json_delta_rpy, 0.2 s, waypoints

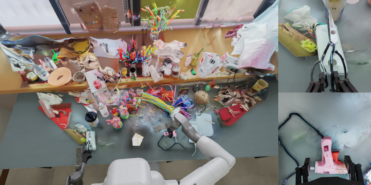R 364 -266 80, -1 9 -100, 99 14 0, 68. L 253 348 85, 74 3 -67, 5 -100 0, 19. Camera 73 -28 1323, 46 -2 -89, -5 -100 0

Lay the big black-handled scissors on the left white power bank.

{"right": {"position": {"x": 0.7, "y": -0.4, "z": 0.2}, "rotation": {"roll": -0.1, "pitch": 0.1, "yaw": 0.1}}, "left": {"position": {"x": 1.3, "y": 4.0, "z": 0.4}, "rotation": {"roll": 0.2, "pitch": 0.1, "yaw": 0.4}, "grip": 0.00}}
